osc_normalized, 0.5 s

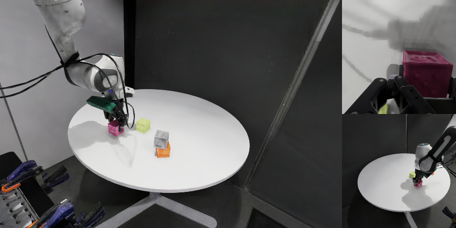R 554 115 38, 1 0 -100, -12 99 0, 48. Camera 104 -481 522, 74 48 -47, 59 -80 11

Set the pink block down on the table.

[0.002, 0.000, -0.040, 0.006, 0.002, 0.000, -1.00]
